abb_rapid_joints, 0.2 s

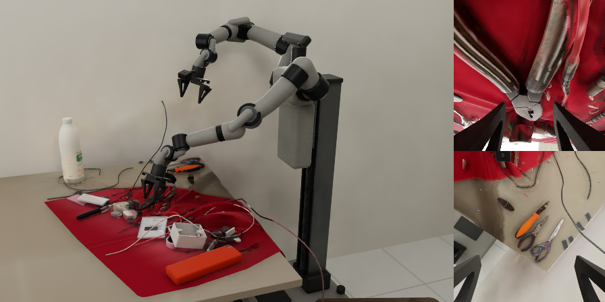R joints -106 53 -82 -104 106 68 11, 401 -151 360, 31 3 -95, 60 -78 17, 89. L joints -43 -9 -32 -37 -96 -15 -59, 632 52 27, 39 24 -89, -60 80 -5, 44. Camera 919 1698 820, -32 -88 -34, -94 34 0
T_ROB_R: MoveAbsJ [-105.6,53.0,-81.6,-103.9,106.0,68.2,10.8], vmax, fine, tool0;
T_ROB_R: g_MoveTo 89.2;
T_ROB_L: MoveAbsJ [-43.1,-9.3,-31.7,-37.1,-96.3,-15.4,-59.3], vmax, fine, tool0;
T_ROB_L: g_MoveTo 43.7;

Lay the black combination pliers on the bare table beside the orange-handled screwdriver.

T_ROB_L: MoveAbsJ [-38.9,-14.5,-16.9,-36.6,-113.1,-19.5,-57.7], vmax, fine, tool0;
T_ROB_L: g_MoveTo 40.9;
